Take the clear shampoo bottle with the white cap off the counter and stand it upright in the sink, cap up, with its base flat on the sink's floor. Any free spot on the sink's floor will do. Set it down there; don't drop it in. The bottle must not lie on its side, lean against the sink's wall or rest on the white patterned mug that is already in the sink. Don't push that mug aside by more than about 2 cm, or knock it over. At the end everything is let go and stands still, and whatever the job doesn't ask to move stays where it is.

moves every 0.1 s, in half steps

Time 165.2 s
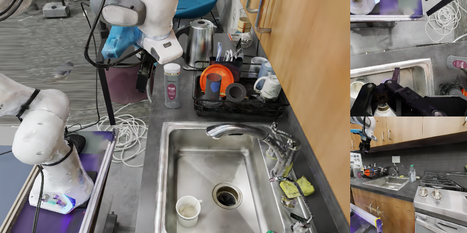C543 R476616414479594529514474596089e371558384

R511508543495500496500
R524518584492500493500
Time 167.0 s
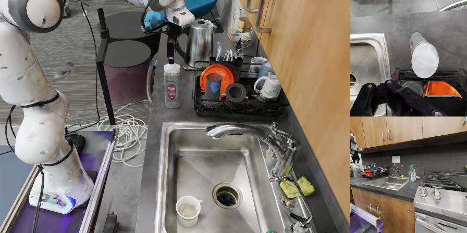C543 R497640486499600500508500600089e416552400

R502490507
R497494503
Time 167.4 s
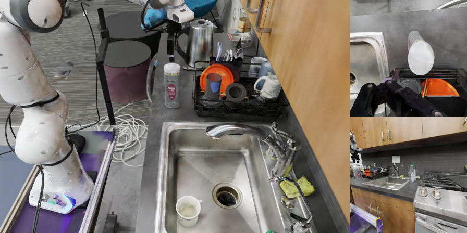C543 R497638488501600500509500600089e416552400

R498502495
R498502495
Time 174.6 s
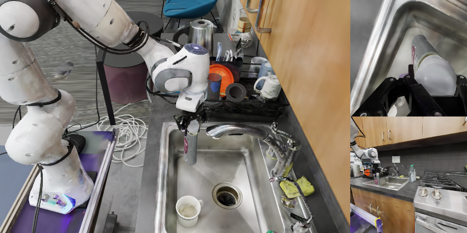C543 R515680423499600501592500540050e419552393

R499496497
hold
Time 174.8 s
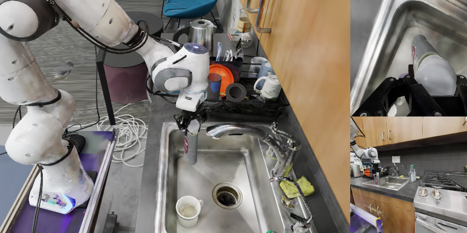C543 R515680423500600501592500540050e419552394

R496500499
R496502499
R496502499
R496502499
R496502499
R496502499
hold
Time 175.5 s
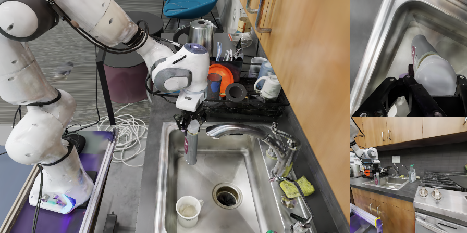C543 R515680423500600500592500540050e418551394

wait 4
R498516499
R498530499
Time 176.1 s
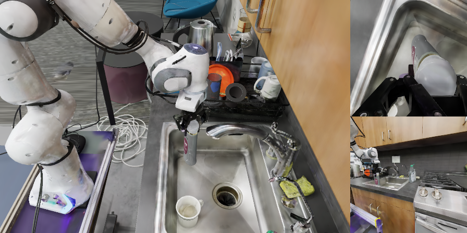C543 R514680422499600500592501540050e418551394

R498540499
R504546501
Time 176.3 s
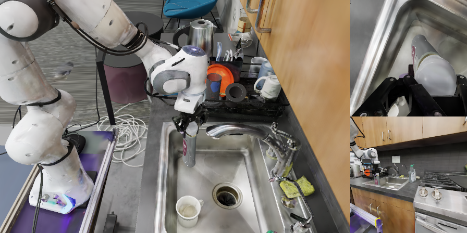C543 R513682421499600499591501540050e419552393

R507544505
R509542505
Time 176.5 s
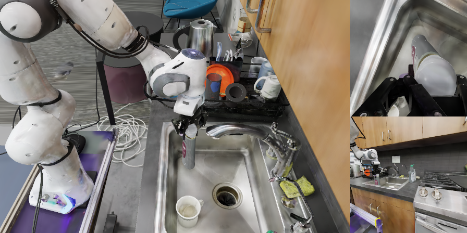C543 R513685421499600499591501540050e420552393

R510536508
R510534508
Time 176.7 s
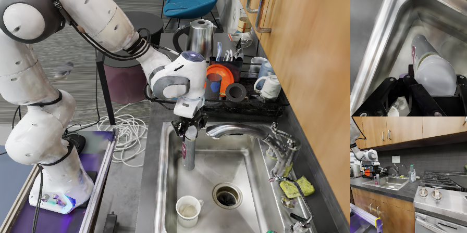C543 R513686421499600499591501540050e422552393

R510534508
R510532508
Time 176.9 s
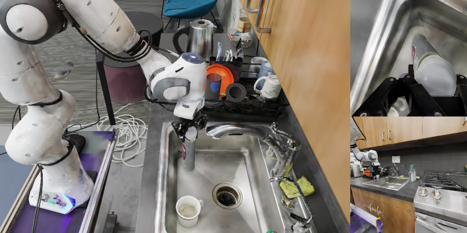C543 R513688421499600499591501540050e423552393

R510526508
R510520508
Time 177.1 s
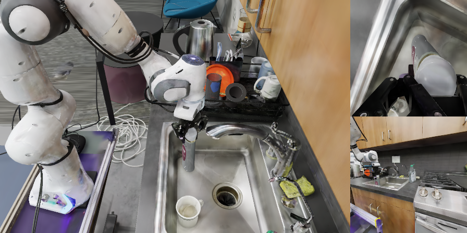C543 R513689421499600499591501540050e424552393

R510516508
R511514506
